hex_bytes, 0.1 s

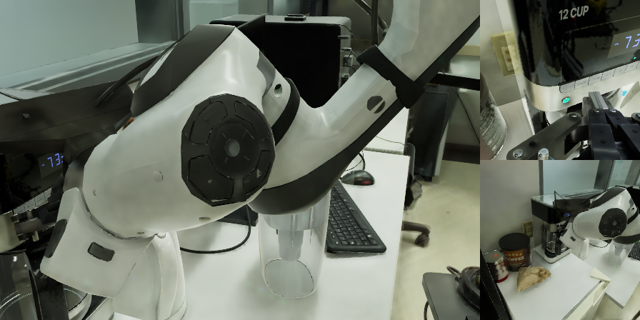R -219 264 484, -63 47 62, 69 -2 72, 0. Camera 522, 0 38 93, 100 0 0

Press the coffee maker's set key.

81A85C828800800800FF0
